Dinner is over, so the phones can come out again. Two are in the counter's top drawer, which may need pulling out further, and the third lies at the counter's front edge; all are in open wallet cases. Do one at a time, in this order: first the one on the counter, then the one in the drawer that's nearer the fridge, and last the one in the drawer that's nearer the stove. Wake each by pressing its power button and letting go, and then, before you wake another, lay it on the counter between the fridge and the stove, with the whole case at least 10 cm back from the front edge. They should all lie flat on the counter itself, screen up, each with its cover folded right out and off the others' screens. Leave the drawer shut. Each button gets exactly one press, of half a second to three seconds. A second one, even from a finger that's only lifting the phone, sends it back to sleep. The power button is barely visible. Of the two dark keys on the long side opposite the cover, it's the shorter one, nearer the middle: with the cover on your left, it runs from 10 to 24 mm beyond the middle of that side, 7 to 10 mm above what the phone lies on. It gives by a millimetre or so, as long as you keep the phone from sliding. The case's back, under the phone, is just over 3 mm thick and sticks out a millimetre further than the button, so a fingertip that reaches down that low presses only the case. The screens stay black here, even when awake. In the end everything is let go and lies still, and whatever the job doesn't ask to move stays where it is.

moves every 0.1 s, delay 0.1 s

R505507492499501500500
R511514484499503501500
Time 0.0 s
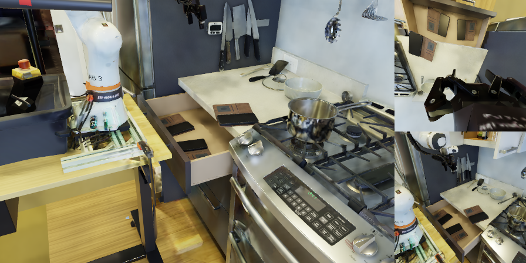C531 R498581613512598516445494583088e402486527

R517523474498505501500
R523528468498506501500
R526531464498505501500
R520523473498503500500
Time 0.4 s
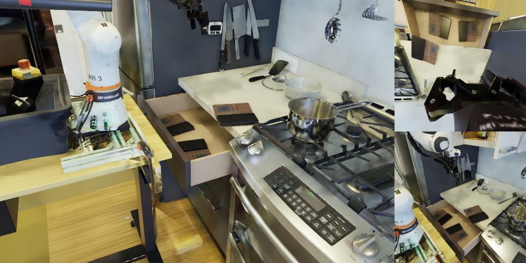C531 R501587607511598514449493586088e403486528

R520522473498503500500
R520522473497503499500
R523526468497504499500
R520522473497503499500
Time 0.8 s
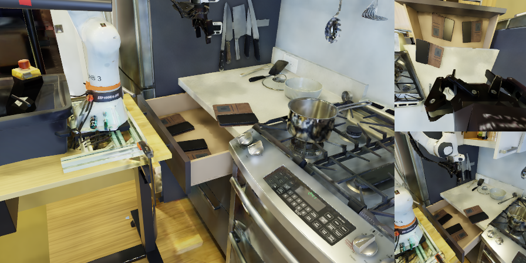C531 R506594599510599512454494588088e407486530

R520523471497503500500
R521524470497503500500
R524527467497504500500
R520523472498503500500
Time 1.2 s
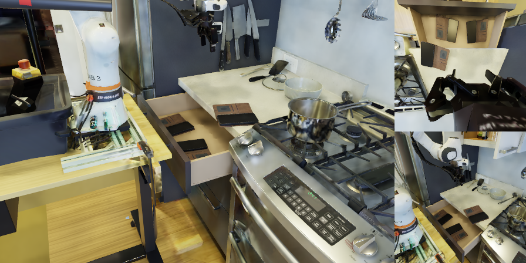C531 R511601591509599510458495591088e412485532

R521524471498503500500
R522525470497503500500
R524527467497504501500
R520522473497503500500
